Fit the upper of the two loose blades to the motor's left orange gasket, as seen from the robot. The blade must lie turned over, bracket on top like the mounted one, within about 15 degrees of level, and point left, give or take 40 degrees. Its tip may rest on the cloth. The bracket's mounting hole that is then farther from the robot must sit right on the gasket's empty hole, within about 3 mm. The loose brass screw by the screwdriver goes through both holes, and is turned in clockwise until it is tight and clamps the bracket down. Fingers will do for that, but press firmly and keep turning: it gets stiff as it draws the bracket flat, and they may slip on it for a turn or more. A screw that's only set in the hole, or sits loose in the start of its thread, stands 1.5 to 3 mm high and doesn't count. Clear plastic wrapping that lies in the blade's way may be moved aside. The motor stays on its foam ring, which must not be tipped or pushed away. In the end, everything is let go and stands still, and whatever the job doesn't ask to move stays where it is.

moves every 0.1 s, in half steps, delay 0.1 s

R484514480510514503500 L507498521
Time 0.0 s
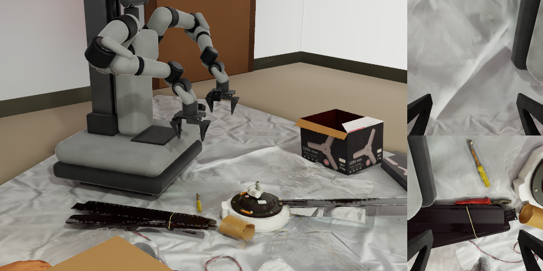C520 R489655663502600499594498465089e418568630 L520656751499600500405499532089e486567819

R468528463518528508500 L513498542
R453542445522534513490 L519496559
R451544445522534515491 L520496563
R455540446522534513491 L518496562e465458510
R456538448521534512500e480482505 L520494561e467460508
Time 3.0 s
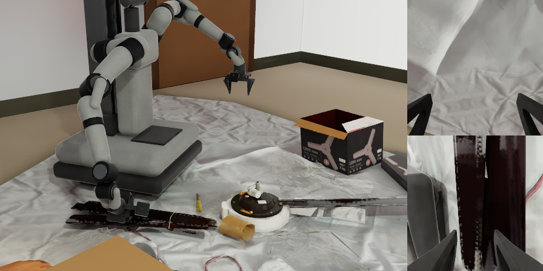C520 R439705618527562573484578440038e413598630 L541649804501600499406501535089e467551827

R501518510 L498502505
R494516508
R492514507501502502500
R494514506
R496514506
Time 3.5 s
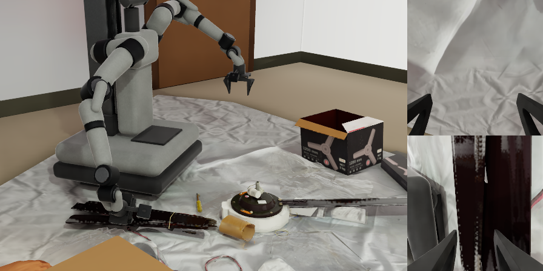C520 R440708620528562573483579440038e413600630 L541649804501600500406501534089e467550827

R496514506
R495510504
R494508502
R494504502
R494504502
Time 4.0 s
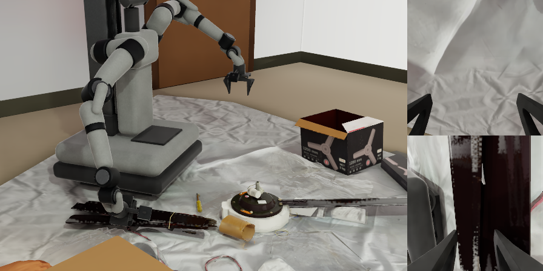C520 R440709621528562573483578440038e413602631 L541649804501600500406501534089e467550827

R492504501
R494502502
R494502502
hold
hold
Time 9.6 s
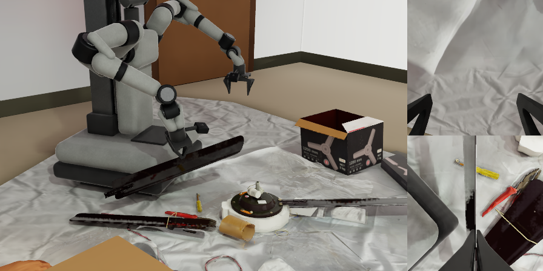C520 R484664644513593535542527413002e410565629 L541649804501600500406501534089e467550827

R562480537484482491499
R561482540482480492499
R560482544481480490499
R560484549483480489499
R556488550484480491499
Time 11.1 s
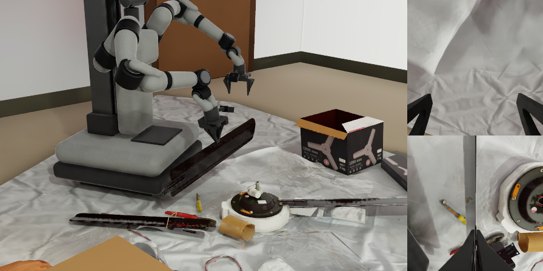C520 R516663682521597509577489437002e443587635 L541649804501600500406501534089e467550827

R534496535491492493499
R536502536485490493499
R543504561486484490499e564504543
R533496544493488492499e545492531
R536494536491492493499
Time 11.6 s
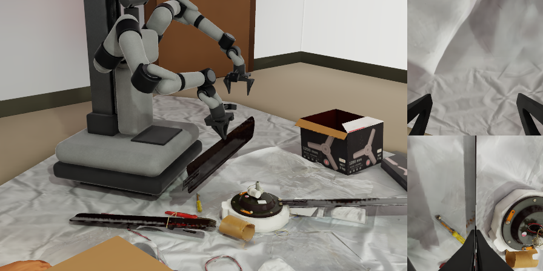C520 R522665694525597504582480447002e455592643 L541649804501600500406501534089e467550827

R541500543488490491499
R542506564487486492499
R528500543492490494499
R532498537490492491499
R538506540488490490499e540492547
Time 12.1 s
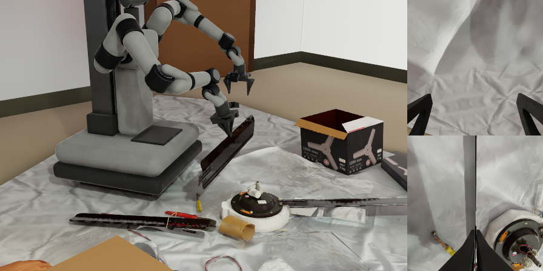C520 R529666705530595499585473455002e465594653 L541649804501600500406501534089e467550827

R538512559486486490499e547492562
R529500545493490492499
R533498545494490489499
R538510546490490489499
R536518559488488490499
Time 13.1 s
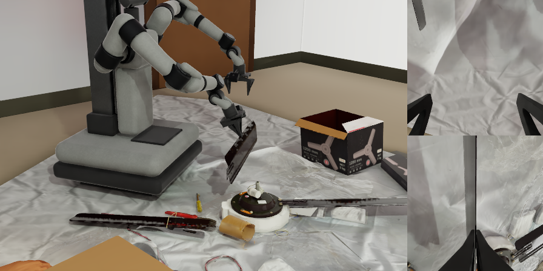C520 R541677730543590491587457475002e477598678 L541649804501600500406501534089e467550827

R517516547497494491499e509506550
R524526543493496487499
R522538556493494487499
R507526544498494494499
R511522543499496492499
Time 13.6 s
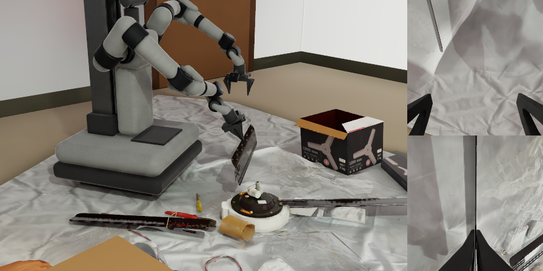C520 R543685742548587491585451481002e478603692 L541649804501600500406501534089e467550827

R520530544495496487499
R514542550496494489499
R507528544498494494499
R511514532498496494499
R511516526498498494499e487520536
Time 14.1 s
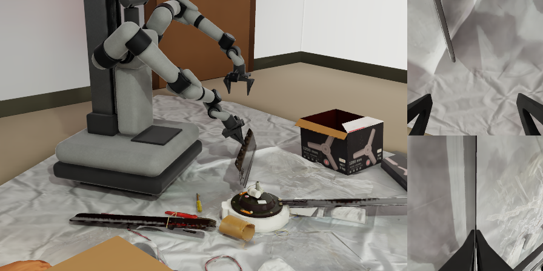C520 R546693752556583491581444486002e476608704 L541649804501600500406501534089e467550827

R505516515e488520521
R498520513500500500499
R507516508
R507514508
R505506507
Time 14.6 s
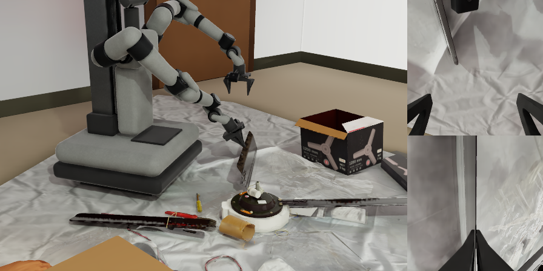C520 R547698755557582491581442487002e473612710 L541649804501600500406501534089e467550827

R503506503
R506506498e494514500
R504510494e493516498
R498514494
R499516490
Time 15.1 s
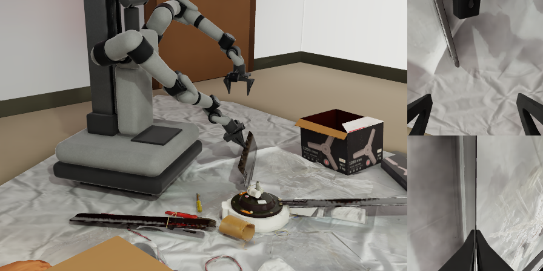C520 R547700757557581492580442487002e472613713 L541649804501600500406501534089e467550827

R505512490
R502508493
R499508492e496510495
R497508492e495510493
R497506492
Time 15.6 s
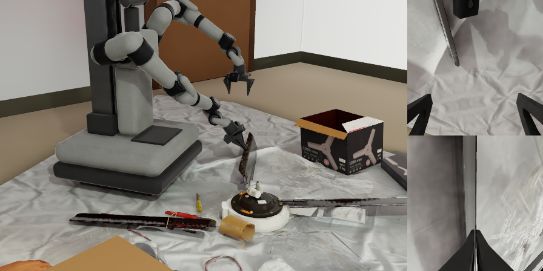C520 R548701757559581492580441487002e472614714 L541649804501600500406501534089e467550827

R499506490
R499504490
R499504490
R499504492
R500504494
R500504494
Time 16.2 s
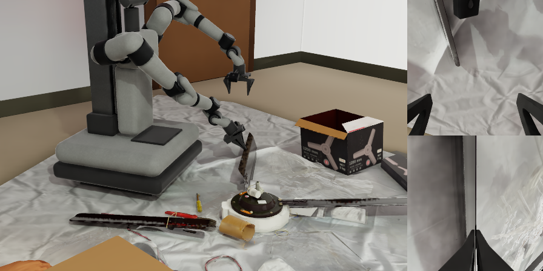C520 R548701757558581492580441487002e471615714 L541649804501600500406501534089e467550827

R499504496
R499502496
R499502496
R499502498
R505514496499500498530
R513526495500500500530
R499532504500498500537
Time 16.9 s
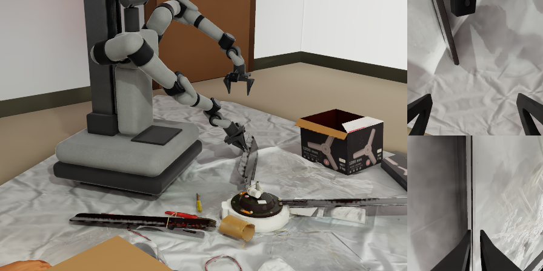C520 R549704753558581489580441487018e471615715 L541649804501600500406501534089e467550827

R487518528504496499519e487528505
R488512538508496497513e479540495
R485520518504500499506
R479532506501500502500
R479532512503498503500
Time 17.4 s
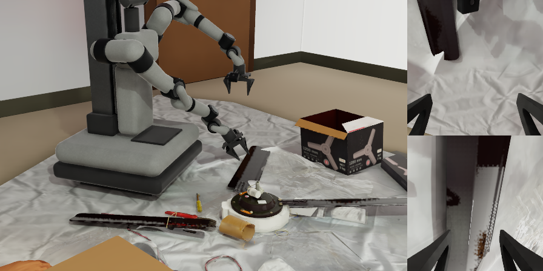C520 R545712754557582489581442488050e468620717 L541649804501600500406501534089e467550827

R485528516505498507500e475538501
R486528514505500509500e470540504
R480520516505500509500
R475512513505498509500
R483502510505500507500
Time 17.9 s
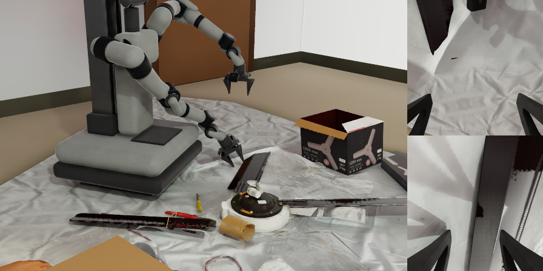C520 R538720757549587493586450487050e463627717 L541649804501600500406501534089e467550827

R501494497e483518493
R501494502501500502500e476524494
R492498507
R489500504501500504500
R491496505
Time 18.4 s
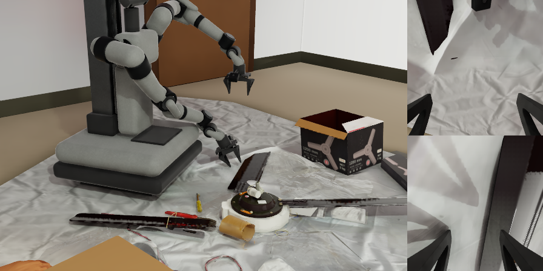C520 R537720757546588492587453486050e460630716 L541649804501600500406501534089e467550827

R494494506501500504500
R493496505
R498494505503500501500
R502494506
R506494504
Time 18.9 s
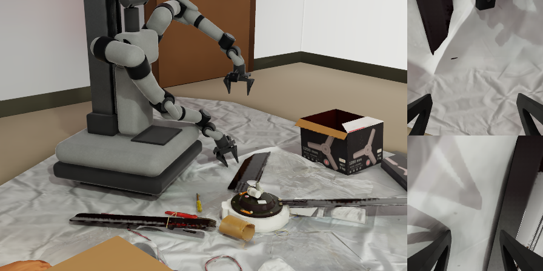C520 R534720757543590493589456486050e458632715 L541649804501600500406501534089e467550827

R506492504
R506492506
R506492504
R508494504
R506494504
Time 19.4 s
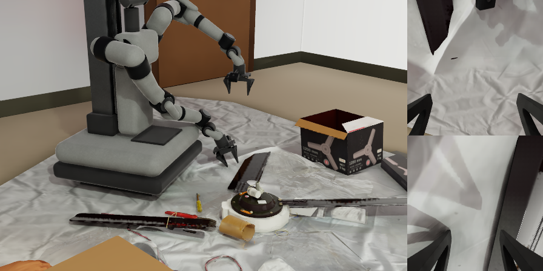C520 R534720757543590493589456486050e458633712 L541649804501600500406501534089e467550827

R503496503
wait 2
R491462476
R477428449501500502500
R483444423501498508500
R492488401499500515500
R497500403499502515500
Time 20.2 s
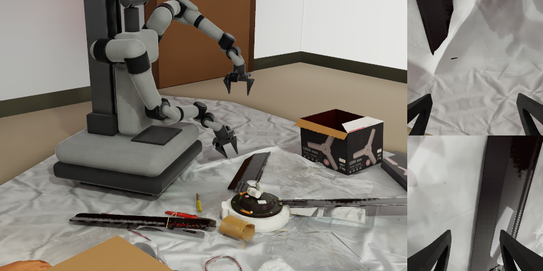C520 R532708750541591497590459485050e455635699 L541649804501600500406501534089e467550827

R503494442501502508500
R506496447501502510500
R504500439505502515500
R511496418503502514500
R508500440501500508500
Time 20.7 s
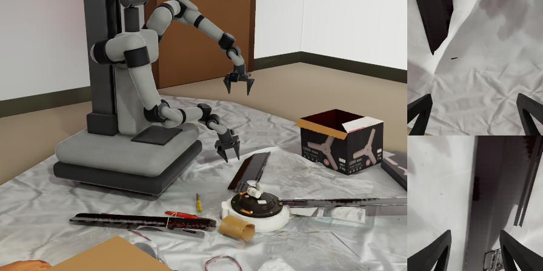C520 R534706731530595499594470483050e456633684 L541649804501600500406501534089e467550827

R505502449504500511500
R504502441505500515500
R513498419503502516500
R509500442501502510500
R505502449503500509505
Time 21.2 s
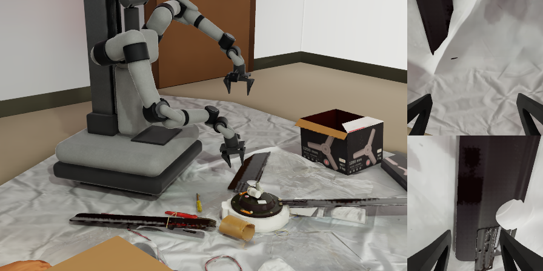C520 R536706718521598501596480481050e457630674 L541649804501600500406501534089e467550827

R504504446505498515505
R512502421504502518500
R512500438501502510500
R505506447501500510500
R501510444503500516500
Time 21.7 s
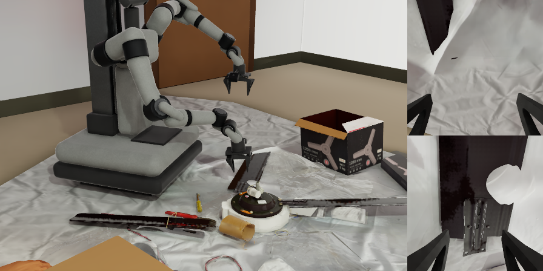C520 R538706705510599506598491482055e459625668 L541649804501600500406501534089e467550827

R506508434501502515500
R511506435500502513500
R505510454502500512500
R502512457500502513500
R502504482502500506500
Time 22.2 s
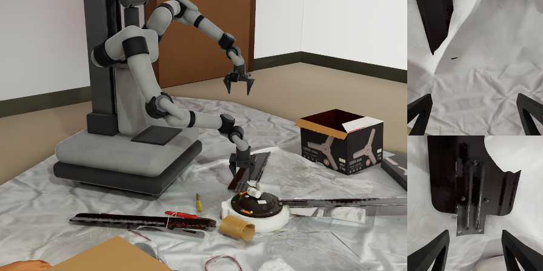C520 R539709690498600506598503480055e461622666 L541649804501600500406501534089e467550827

R507502491501500504500
R504508488499498504500e515488507
R502510482498500507500
R504506486
R504504494
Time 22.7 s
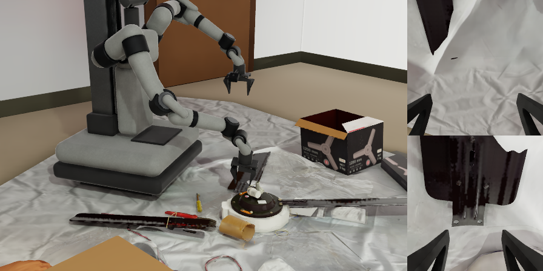C520 R540711686494600506598507480055e464620667 L541649804501600500406501534089e467550827

R504502492501498502500
R503504490499500504500
R505504490
R506502492499498503500
R502502495
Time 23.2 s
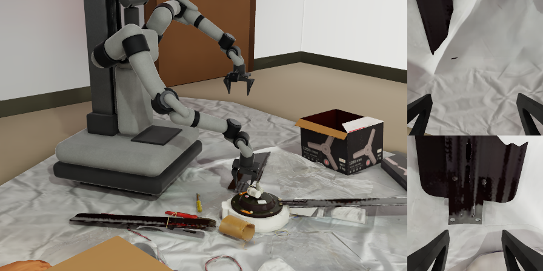C520 R540712684491599506598510480055e466619669 L541649804501600500406501534089e467550827

hold
hold
hold
hold
hold
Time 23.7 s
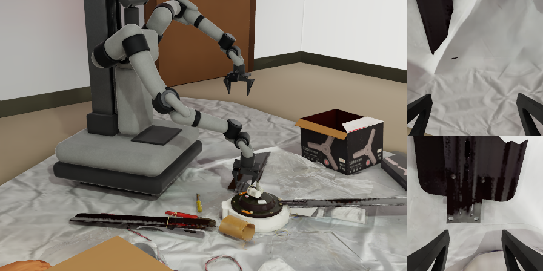C520 R540712684491599505598510481055e466619670 L541649804501600500406501534089e467550827

R491516510500506500500
R485528518500510500500
R480534522500510500500
R479532518500508500500
R488520508500506500500
R494518506
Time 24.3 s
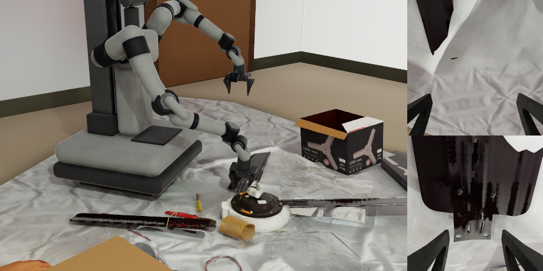C520 R537718687491599506596510475055e465621672 L541649804501600500406501534089e467550827

R497516503
R495516504
R498512505
R499512503
R501512504
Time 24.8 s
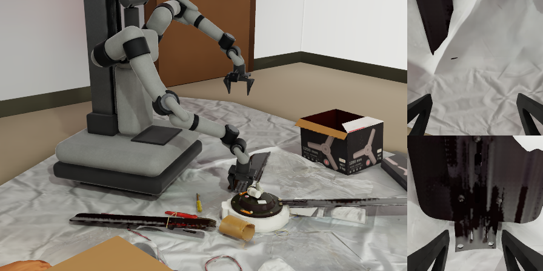C520 R537721687491599506596510474055e466622674 L541649804501600500406501534089e467550827

R499514504
R498514505
R497510503
R499506503500502500460
R499504503500502500460
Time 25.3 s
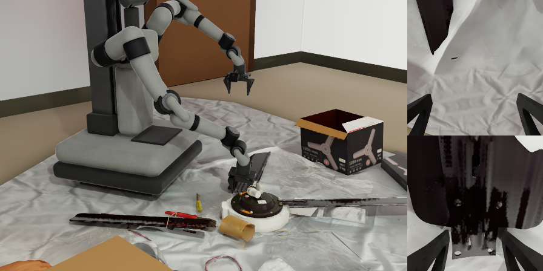C520 R537722687491599506596510473042e467622676 L541649804501600500406501534089e467550827

R497504503500500500460
R496504501500500500460
R496504501500500500460
R496504501
R498504501
R498504501
R497502499
R496502501
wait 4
R498476501494500502490
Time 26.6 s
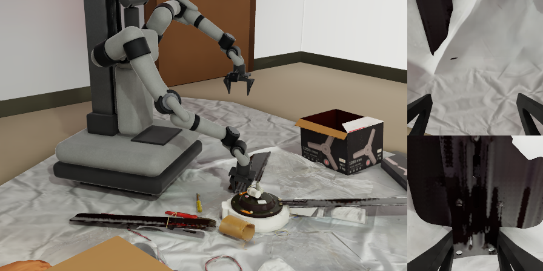C520 R537723688491599506596510473042e467622675 L541649804501600500406501534089e467550827

R500450500489500504490
R508432487488500502490
R522424467485500499490
R526430455485496501490
R527438452488494502490
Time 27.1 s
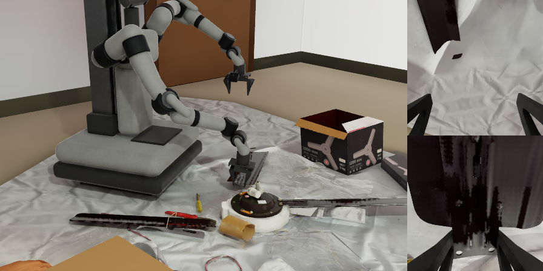C520 R537712687488599497596511475042e466620671 L541649804501600500406501534089e467550827

R522456450492496501490
R518472455
R513482464
R508484474497500499490
R510486475
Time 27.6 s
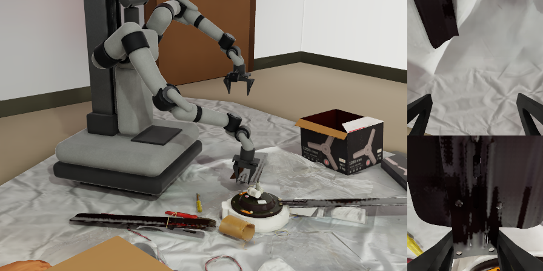C520 R539706678487599492597510477042e467615667 L541649804501600500406501534089e467550827

R509488478
R510490480
R508490476
R508490476
R509490478
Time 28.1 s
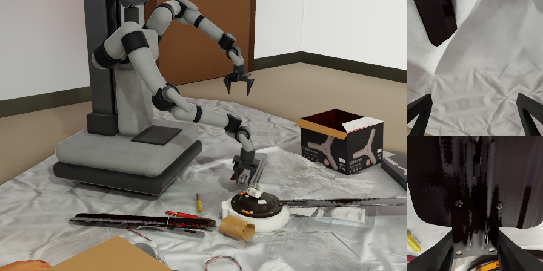C520 R539706676487599491597511477042e467615666 L541649804501600500406501534089e467550827

R511490477
R510490481
R511488483
R510488488
R510488488
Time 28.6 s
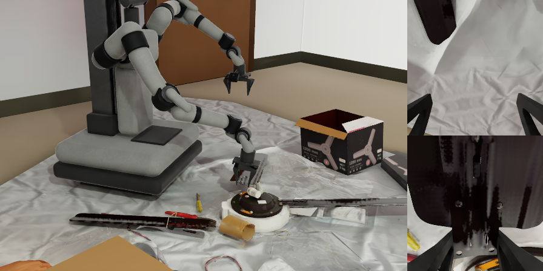C520 R539706674487599491597511477042e467615666 L541649804501600500406501534089e467550827

R510488488
R510488488
R510490492
R506494498
hold
hold
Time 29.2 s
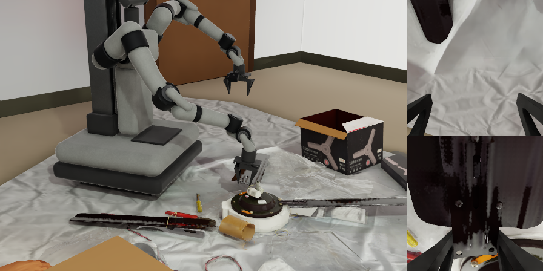C520 R540705673488599491597510477042e467614665 L541649804501600500406501534089e467550827

hold
R501500491
R500502483
R498504475
R494504472
R495504474
R496504476
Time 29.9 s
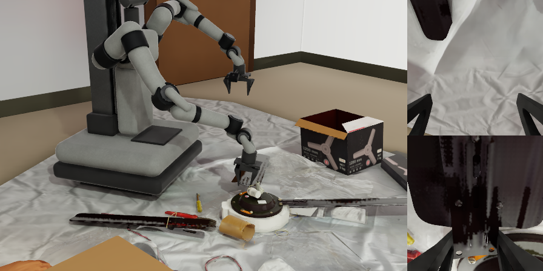C520 R540705668488599492597510477042e466614664 L541649804501600500406501534089e467550827

R498504482
R497504486
R497502486
R497502486
R496504482
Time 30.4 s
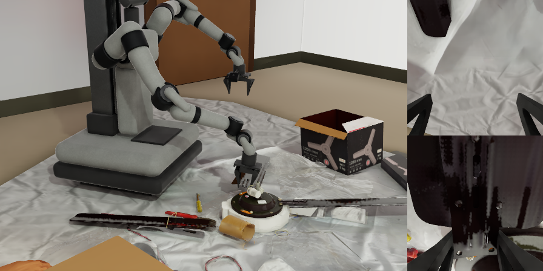C520 R540706666488599492597510477042e466613663 L541649804501600500406501534089e467550827

R496504482
R497502486
R497502491
R495502491
R495502493
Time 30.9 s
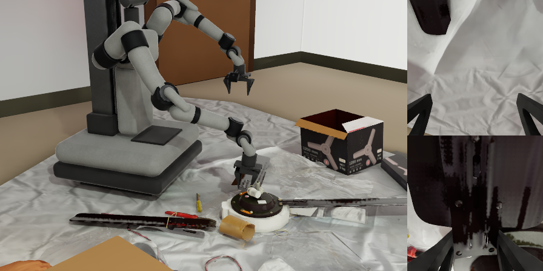C520 R540706665488599492597510477042e466613663 L541649804501600500406501534089e467550827

R495502493
R495504493
R496502495
R497502497
R497502497
hold
hold
R497504499
R495504498
R497504497
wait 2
R497504499
R497504499
R497504499
R497504499
R497504499
R497504499503500501514
R497504499503500501512
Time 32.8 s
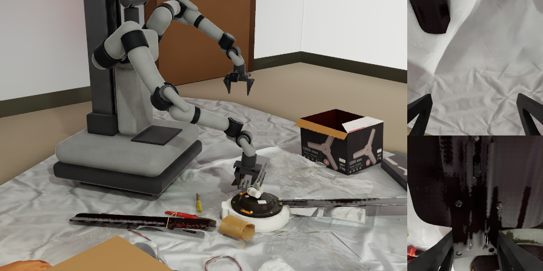C520 R539706664488599492597510477042e466613663 L541649804501600500406501534089e467550827

R497504499500500500511
R498504501
R499504503
R499504503
R497504503
R497504503
R498504505
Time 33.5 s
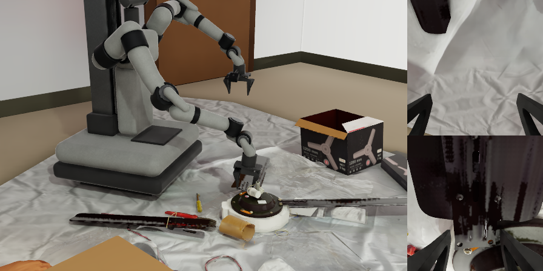C520 R539706663488599492597510477052e466613662 L541649804501600500406501534089e468551827

R498504505
R498504505
R498504505
R498504505
R498504505
R498504505
R496488506 L510520480499500498493
R492472507 L522538460498498494493
R496474506 L518534462
R479470512502500499489 L516530467499500496492
R453464523502500499489 L522532473501498496492
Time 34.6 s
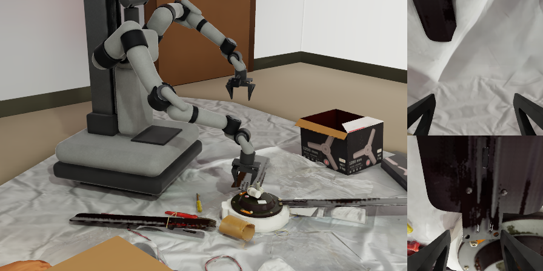C520 R537702664489599491597509477047e462612657 L544655799503600499406503533078e473555826

R445466524501500502494 L520536467499498496495
R455490512513494502500 L522542454498500494492
R466506512527486499500 L530544453499498492492
R479510506521490499500 L521532465
R472516512522490501495 L518534462497500497492
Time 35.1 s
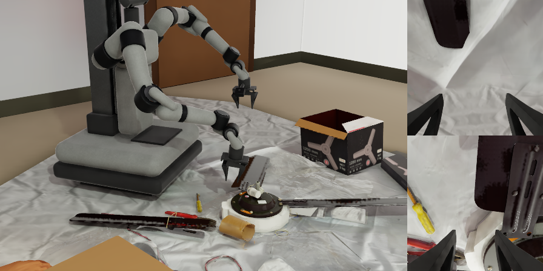C520 R526699667488599501598512483040e453611648 L549664790506600498405507531065e479562824

R475512524531484497495 L528540460498496494492
R481506517523488498500 L520532467
R474512509522490501500 L515534459499500496492
R473512520531486497500 L528540458499498492492
R481510513523490498500 L521532465498498494500
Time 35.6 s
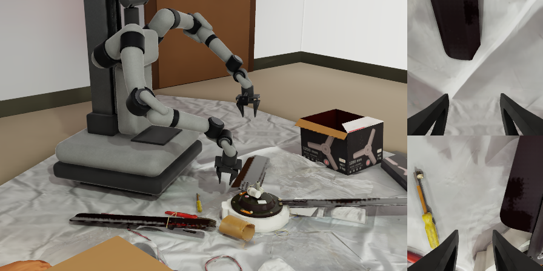C520 R520703671488596524599512500035e446613644 L555673782511599498405512528049e486570820

R473516508522490501495 L514536457497500497492
R473512520531484497495 L526540461498498494492
R480508516523490498500 L522532467
R474514511522492501500 L512536457497500497493
R474512522531486497500 L525540457499496492493
